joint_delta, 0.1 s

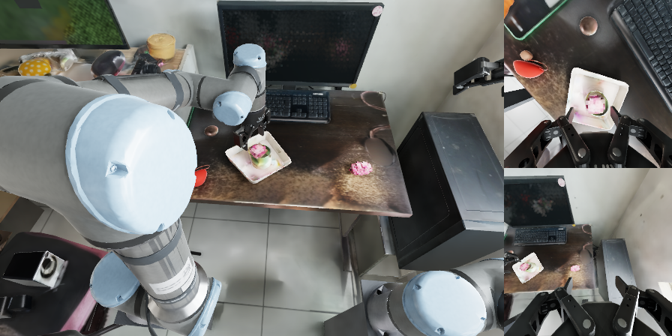R joints -73 -53 -113 -78 81 16, 366 -389 415, 46 -2 -89, -3 -100 1, 88. L joints -102 -99 -113 -57 90 -66, 461 84 114, 1 1 -100, 80 -60 1, 78. Camera -102 11 790, 56 8 -83, 9 -100 -4

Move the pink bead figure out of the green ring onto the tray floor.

L486471510513497470499
